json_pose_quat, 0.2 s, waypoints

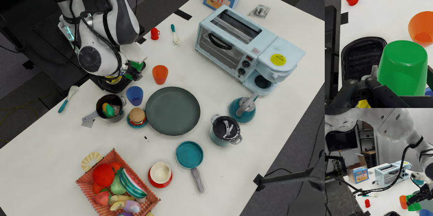R 466 -52 156, -19 57 -80, 96 -7 -28, 71. Camera 926 -401 880, -29 35 -89, 76 66 1
{"arm": {"position": [0.466, -0.052, 0.156], "rotation": [0.291, -0.722, -0.616, -0.117], "gripper": 0.071}}

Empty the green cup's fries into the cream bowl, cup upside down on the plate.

{"arm": {"position": [0.543, -0.046, 0.142], "rotation": [0.307, -0.681, -0.649, -0.144], "gripper": 0.032}}
